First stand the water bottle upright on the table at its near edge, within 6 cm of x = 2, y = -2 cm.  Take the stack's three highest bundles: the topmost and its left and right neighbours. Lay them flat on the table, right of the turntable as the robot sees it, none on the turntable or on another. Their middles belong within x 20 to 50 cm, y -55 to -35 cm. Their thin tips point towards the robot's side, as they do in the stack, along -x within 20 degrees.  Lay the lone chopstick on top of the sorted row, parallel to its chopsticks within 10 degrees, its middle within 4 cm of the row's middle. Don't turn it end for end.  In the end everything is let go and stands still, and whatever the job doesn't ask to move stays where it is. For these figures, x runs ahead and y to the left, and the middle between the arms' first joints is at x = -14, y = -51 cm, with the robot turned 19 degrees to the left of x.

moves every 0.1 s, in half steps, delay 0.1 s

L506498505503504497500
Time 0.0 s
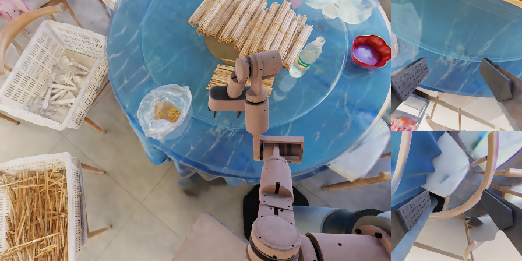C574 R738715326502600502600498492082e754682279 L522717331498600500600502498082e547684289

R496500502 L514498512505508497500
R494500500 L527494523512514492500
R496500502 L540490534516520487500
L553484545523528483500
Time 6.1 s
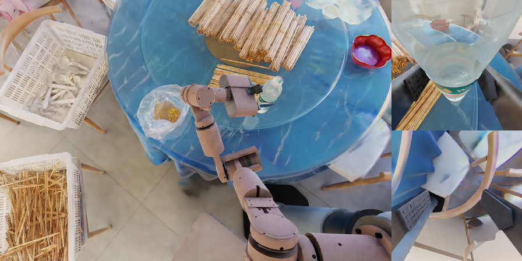C574 R738715326502600502600498492082e754682279 L561701344586547520523499403061e519697274

L399506409e461512459
L400504410
L399508412
L401512413
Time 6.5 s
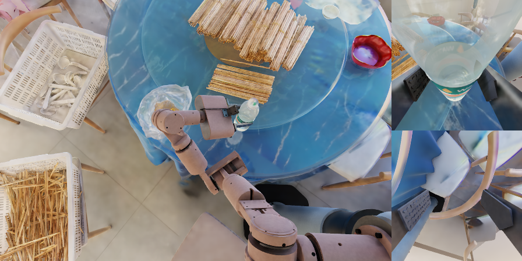C574 R738715326502600502600498492082e754682279 L538702323586547520524499403061e508700264

L424538432
L445564451e463514429
L471566473e478514439
L488560487
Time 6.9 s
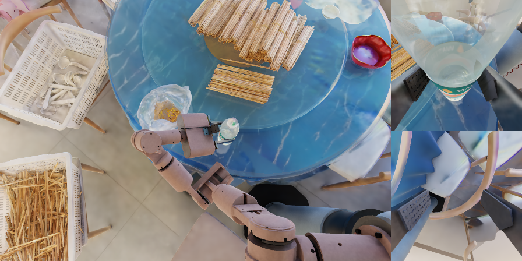C574 R738715326502600502600498492082e754682279 L524711311586547521524500403061e499702253

L498542496
L500530497
L501514498
L501504498
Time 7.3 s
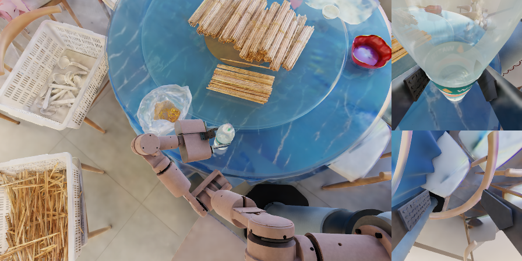C574 R738715326502600502600498492082e754682279 L522719310585548521525499403061e498704248

hold
hold
L503500500500500500521
L503500500500500500521
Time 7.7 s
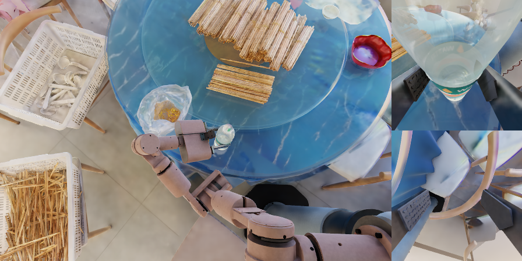C574 R738715326502600502600498492082e754682279 L522719310585547521525499403061e499704247

L500500500500500500510
hold
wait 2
L491496498
L481490494
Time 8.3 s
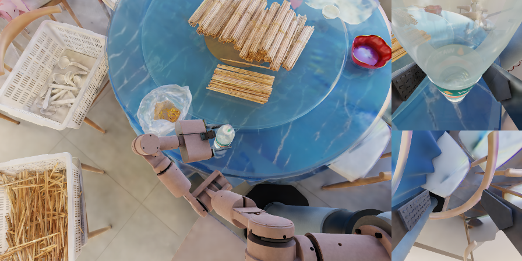C574 R738715326502600502600498492082e754682279 L522719310586547521525499403081e499704247

L459478489
L436468485
L421456491
L415446496
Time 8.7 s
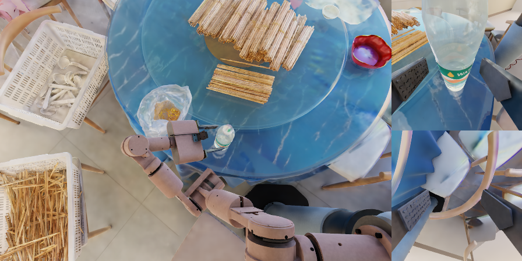C574 R738715326502600502600498492082e754682279 L514714308586547521524499403081e492700248

L444442531500498506500e433450517
L476442566499496507500e450452534
L506444595499496510500
L522442613498496512500
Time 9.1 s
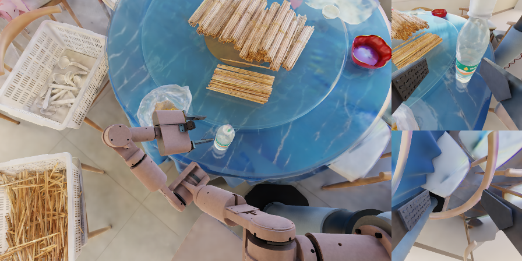C574 R738715326502600502600498492082e754682279 L505703316584550522526499404081e481691254

L530440620498496512500
L530440620499496510500
L530440620499496510500
L531440621498496512500e519424598
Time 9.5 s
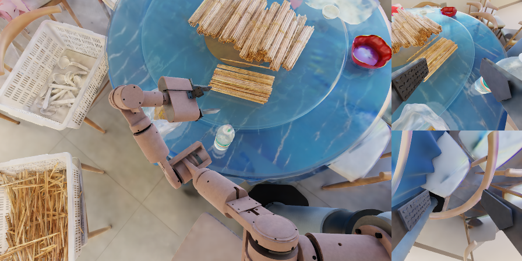C574 R738715326502600502600498492082e754682279 L510692340579557524530499405081e480679271

L531438621498494512500e526416596
L534438624499494510500
L541446622499492510500
L547452621497490510500
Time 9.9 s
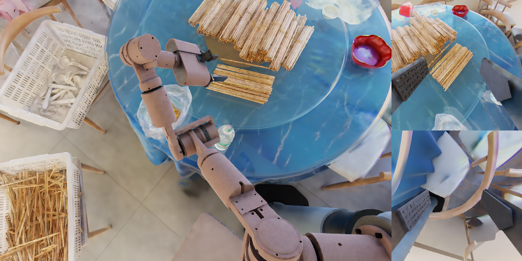C574 R738715326502600502600498492082e754682279 L516681365573563526535499406081e484663289

L559466619498486509500
L568476618498480509500
L581496608498476506495
L589510602498474506495
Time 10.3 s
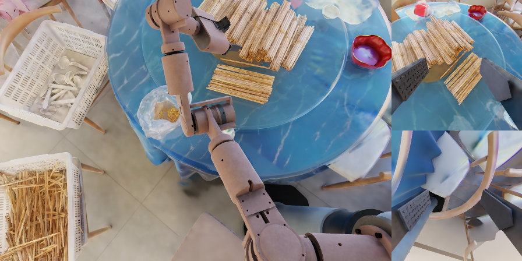C574 R738715326502600502600498492082e754682279 L526675387566568532544499410081e492650301

L597528593499472504492
L601538585499468504494
L605550574500468503492
L607560565500468503494
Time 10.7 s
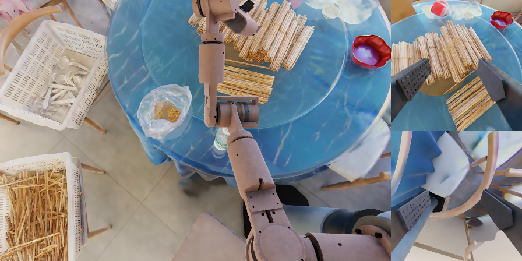C574 R738715326502600502600498492082e754682279 L546680409553570547567500425071e510651307

L604562562499466502492
L604558560500468503494
L589548550500474503494
L574540539499480504500
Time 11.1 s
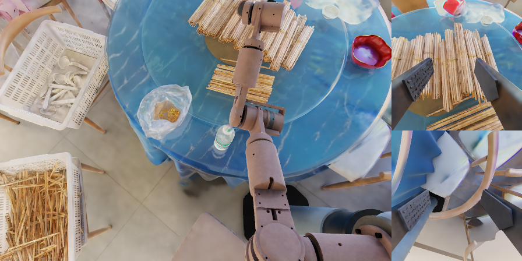C574 R738715326502600502600498492082e754682279 L563691421540571558582500443063e526657308

L549524526499486502500
L534510516502494501500
L515506507
L504502501
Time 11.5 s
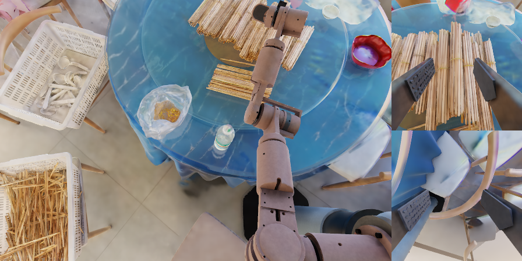C574 R738715326502600502600498492082e754682279 L575698427533572561588500452060e537655308

hold
hold
L505508510504500498494
L510516516507500495494
L518540526512498492482
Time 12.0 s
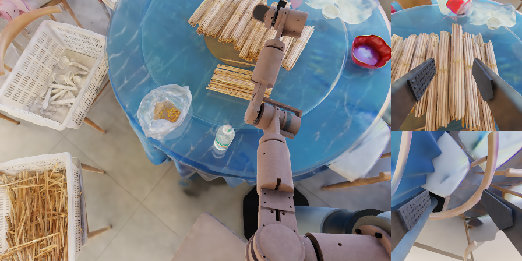C574 R738715326502600502600498492082e754682279 L575698429533570563588501453056e537655308

L524556534518498489484
L517562520512500492493
L508556506
L503540503
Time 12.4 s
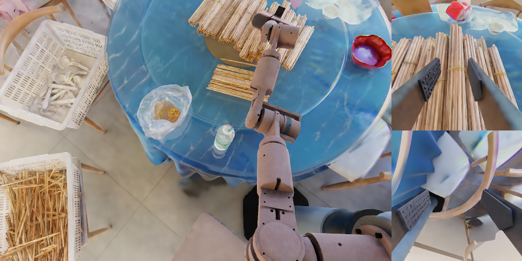C574 R738715326502600502600498492082e754682279 L579707434536562569588501453041e538659307

L502526501e490500502
L500512500500500500494e486502501
L498506499502500501494
L498502499500500500492
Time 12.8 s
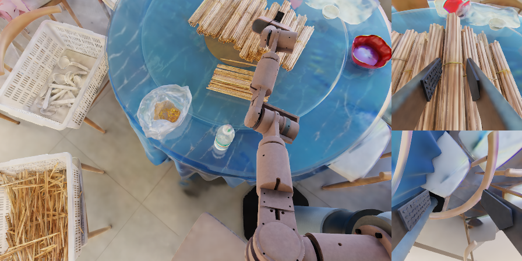C574 R738715326502600502600498492082e754682279 L581713434537562569588500453036e538659307

L498502499500500500494
L499500502500500500468
L500502500500500500469
L500500500500500500473
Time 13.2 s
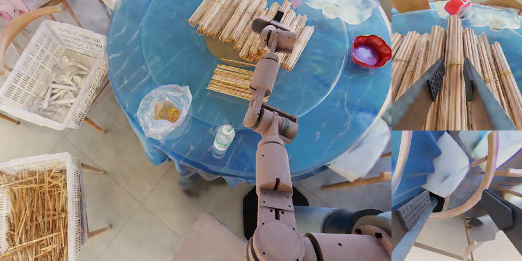C574 R738715326502600502600498492082e754682279 L580712434537561570588500453028e537659307

L500500500500500500473
L500500500500500500473
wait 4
L500488500
L500480500
L501454498
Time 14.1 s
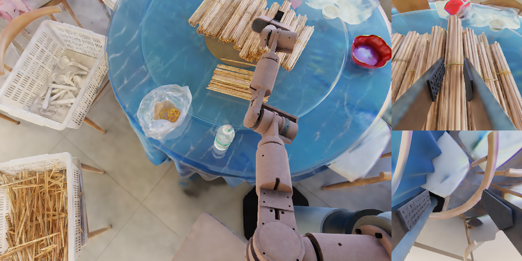C574 R738715326502600502600498492082e754682279 L580712434537562570588500453028e537659307

L503430497
L524432481499500502490
L544436467497500503490
L568468442496502505490e514530486
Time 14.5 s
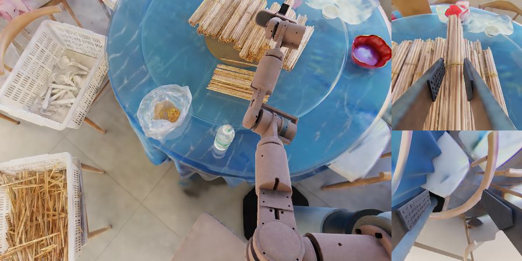C574 R738715326502600502600498492082e754682279 L582700431536563569589500454028e537661306

L593496424493504505490e525542480
L599514414492504506490
L602512414493504505490
L605514411495504503490
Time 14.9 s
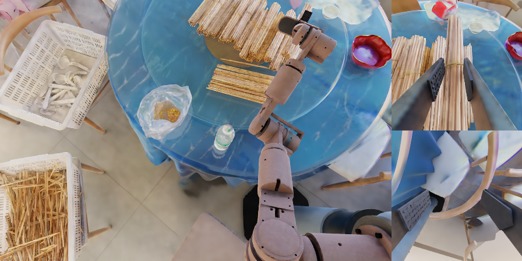C574 R738715326502600502600498492082e754682279 L597698418534567565588500453028e543667303

L603516407493504502490e531530476
L597518401494504500490e521530478
L590520400496504502490
L587524398496504499490
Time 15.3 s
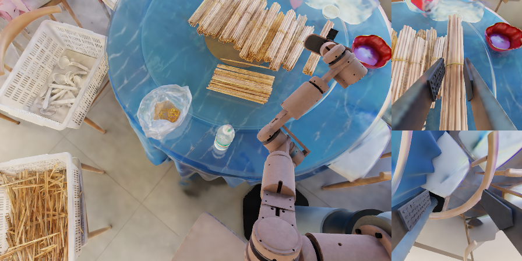C574 R738715326502600502600498492082e754682279 L620701397535571562588499452028e551674297

L586526392495504496490e524538465
L579528391497502495490e510538467
L573532389498504496490
L567534387500504494490
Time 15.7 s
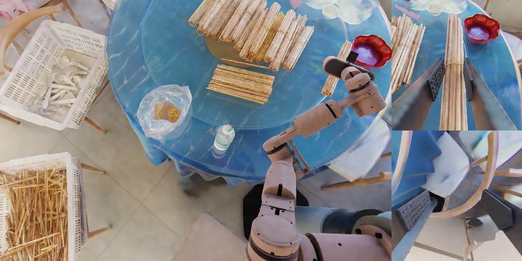C574 R738715326502600502600498492082e754682279 L635705379537571560587495451028e556681291

L563536386498502493490
L563538383496502492490e510544445
L561536382498504490490e510542442
L556540388501504493490
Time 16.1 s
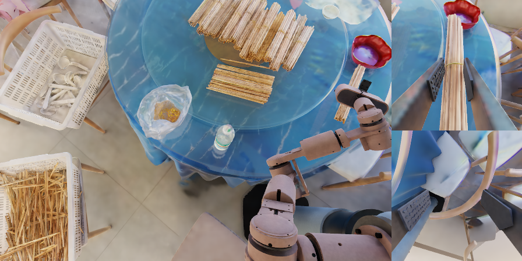C574 R738715326502600502600498492082e754682279 L648713355541570558586490451028e560691279

L554544391498502493490
L540560419500502494490
L527574447
L512570473e501528440
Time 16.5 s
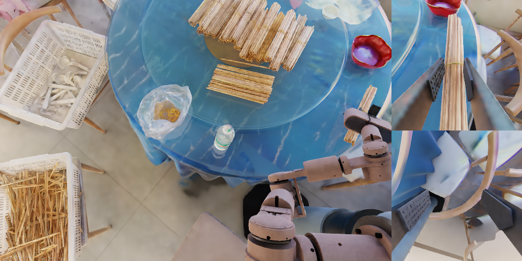C574 R738715326502600502600498492082e754682279 L660723334547567558584485448028e563700265

L503556490e500520453
L497542497
L500528497
L500514500
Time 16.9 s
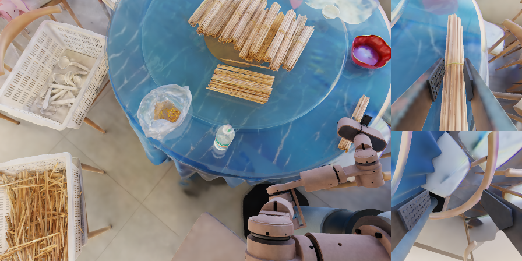C574 R738715326502600502600498492082e754682279 L660735331547568557584486448028e562704256

Le505502488
Le505502488
hold
hold
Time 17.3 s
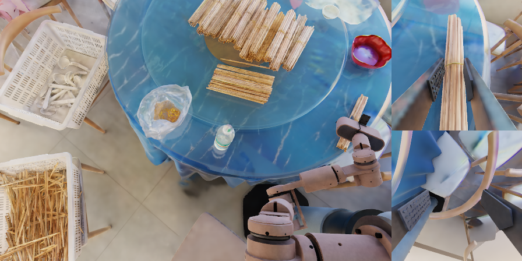C574 R738715326502600502600498492082e754682279 L660736332546568557585486449028e562704255

hold
hold
L500500500498500499514
L500498500498500499512
L500498500500500500507
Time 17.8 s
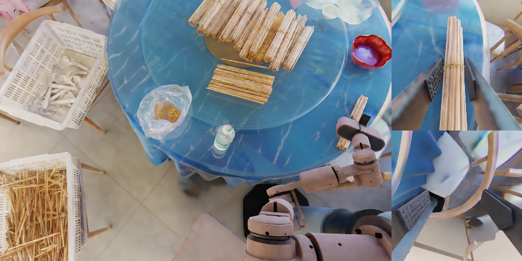C574 R738715326502600502600498492082e754682279 L660735332546568557585486449036e562704255

hold
hold
hold
L500490500
L500480500
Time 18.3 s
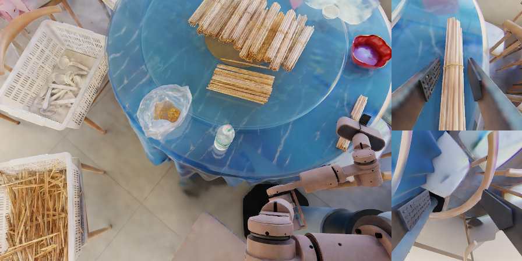C574 R738715326502600502600498492082e754682279 L660735332547567557584485449040e562704256

L500456500
L499434502
L490422521
L482418540502500501500
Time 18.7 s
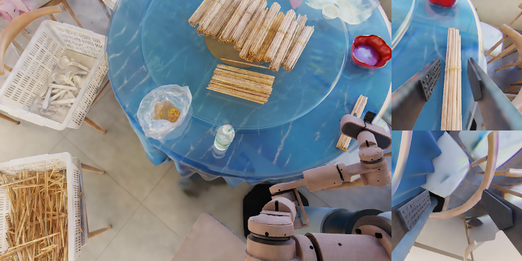C574 R738715326502600502600498492082e754682279 L659726332546568557585485449040e564702259

L463434571503500505500
L447452597502500507500
L438462610501498508500
L437466612501496508500
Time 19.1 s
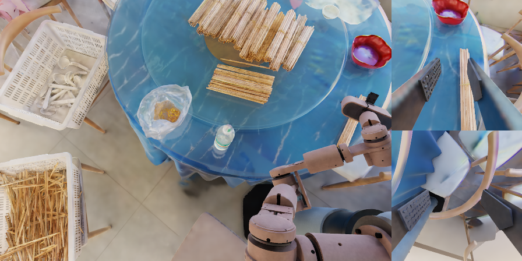C574 R738715326502600502600498492082e754682279 L652713346545569557585488448040e563695272

L434466612502496507505
L431468612504498508505e446444585
L425470610502496507505e436440585
L420470610504496508500
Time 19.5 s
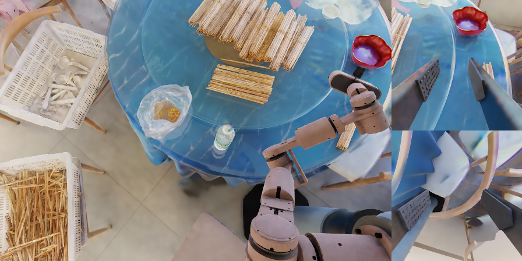C574 R738715326502600502600498492082e754682279 L641708365540571558586493449044e557686285

L415474606503496505500
L412478601502496504500
L406482598500494503505e439448548
L404484594500494503505e440446543
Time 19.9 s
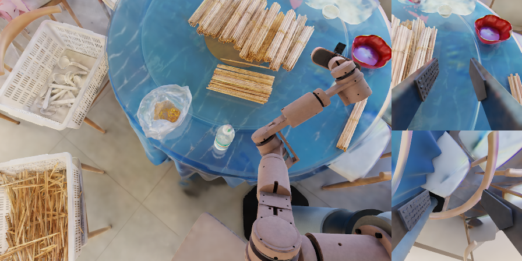C574 R738715326502600502600498492082e754682279 L624704387536572560587498451047e547677297

L397488591502494504500
L395490587500494503500
L396494579500494500505
L400494575500492500505
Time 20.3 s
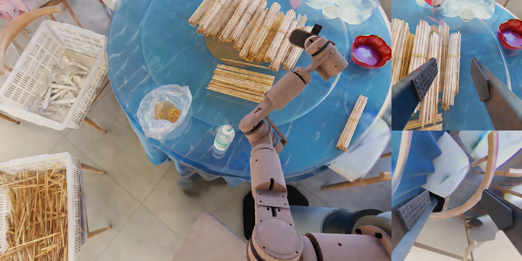C574 R738715326502600502600498492082e754682279 L602702407532573561589500453053e535666304

L418496559500494500500
L432494550
L452498532
L469498521500496500500
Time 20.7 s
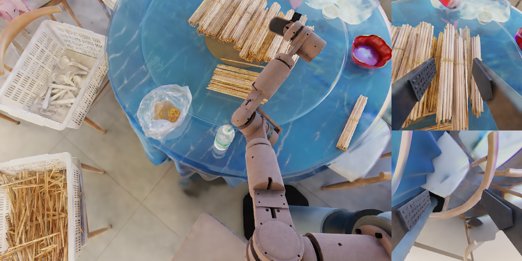C574 R738715326502600502600498492082e754682279 L587702418531573562590500456056e529660307

L487500510
L497498503
hold
hold
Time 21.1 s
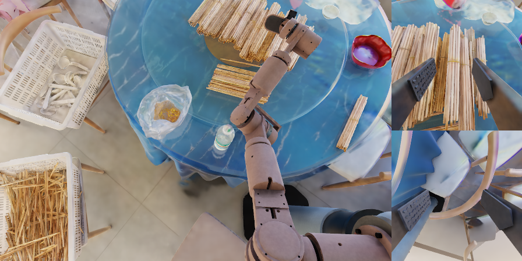C574 R738715326502600502600498492082e754682279 L584702420530573562590500457056e528659308

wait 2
L500508506501500498500
L502512510505500497500
L507528522512500495493
L511544533515500495493
L511558530512500495494
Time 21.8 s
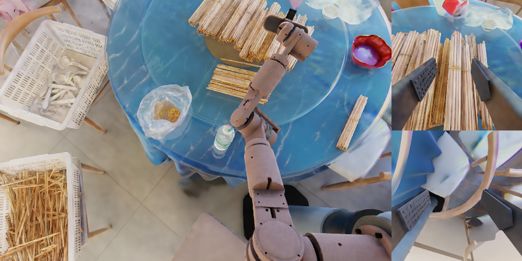C574 R738715326502600502600498492082e754682279 L585703425531567567590500457051e529662307

L511562525511500493500
L507554511505500497500
L503542503
L503528500
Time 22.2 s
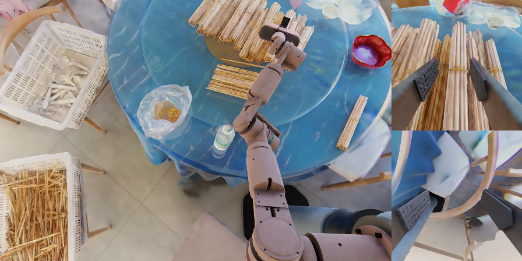C574 R738715326502600502600498492082e754682279 L585714429533562571591500458047e531666305

L501520498
L500510500500500500494
L500506500500500500494
L500502500500500500492
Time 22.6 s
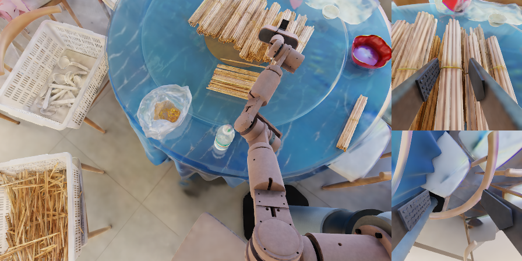C574 R738715326502600502600498492082e754682279 L586718429533562571591500458043e532666304

L500500500500500500493
L501500498500500500461
L501500498500500500463
L500502500500500500465
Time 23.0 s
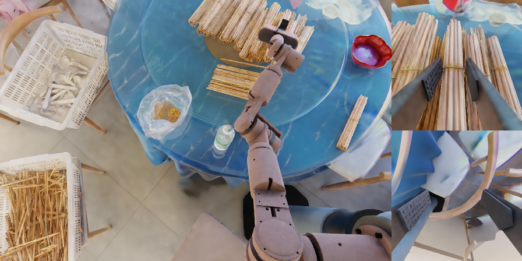C574 R738715326502600502600498492082e754682279 L585718429533562571590501457036e532666304

L500500500500500500465
L501500498500500500465
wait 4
L500490500
L500480500
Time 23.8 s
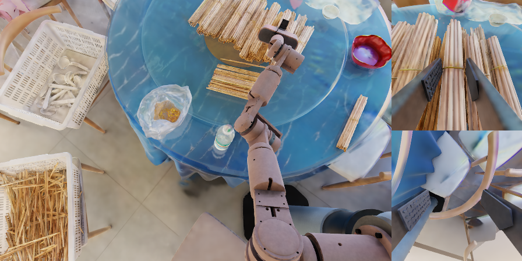C574 R738715326502600502600498492082e754682279 L585718429533562571591501458036e532667304

L502454501
L503432500
L521426484500502500490
L540428468499502502490
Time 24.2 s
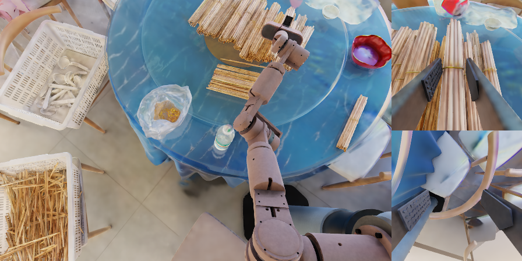C574 R738715326502600502600498492082e754682279 L587710427533563570590500457036e531666305

L568456445495504503490
L588482428493506505490
L597494417493506505490
L596502411493506505490
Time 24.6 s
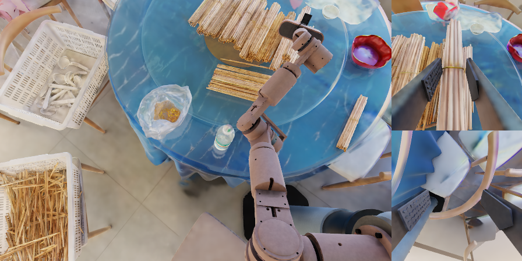C574 R738715326502600502600498492082e754682279 L600701416533566567590500456036e535667304

L596508406495506503490
L593510403495506503490
L585516397496506502490
L581518396
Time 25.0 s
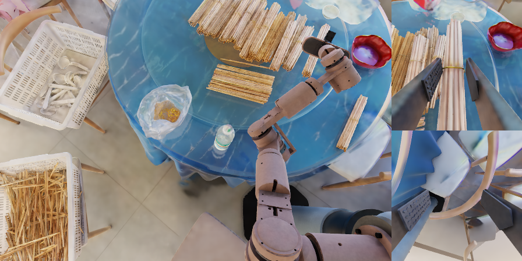C574 R738715326502600502600498492082e754682279 L619703397533570563588500453036e544673300

L572528391500504500490e521544466
L567530387e521546460
L557536386503506500490
L553538385504504498490
